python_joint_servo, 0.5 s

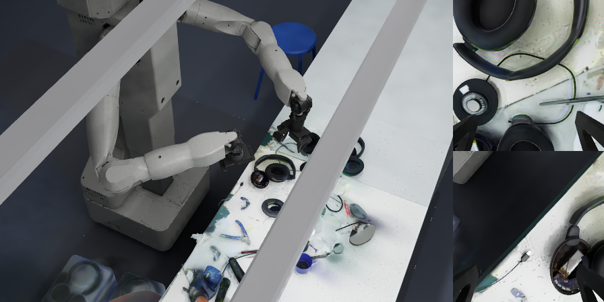R joints -42 -49 52 105 15 -1 87, 521 -150 104, -5 28 -96, 72 67 16, 89. L joints 66 26 -72 -73 -16 19 88, 673 41 109, -4 -10 -99, -91 42 0, 89. Torso joints -380. Base. Camera 1121 -1424 1813, -30 58 -76, 89 45 0
right.servo_j([-0.735, -0.851, 0.899, 1.838, 0.267, -0.012, 1.512])
right.gripper.move(0.089)
left.servo_j([1.157, 0.452, -1.262, -1.275, -0.280, 0.327, 1.529])
left.gripper.move(0.089)
torso.move(-0.380)
base.move(0.000, 0.000, 0.000)

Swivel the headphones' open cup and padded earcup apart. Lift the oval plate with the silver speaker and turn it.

base.move(0.024, 0.000, 0.000)
